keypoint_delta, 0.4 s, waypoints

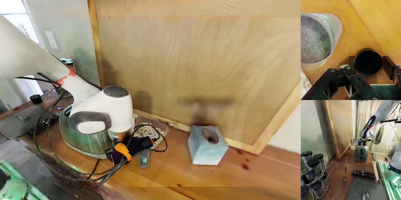R -85 535 312, 0 100 0, -86 0 -52, 52. Camera 546, 3 57 82, 100 -5 0

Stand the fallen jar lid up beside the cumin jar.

R500367516516494497520503508
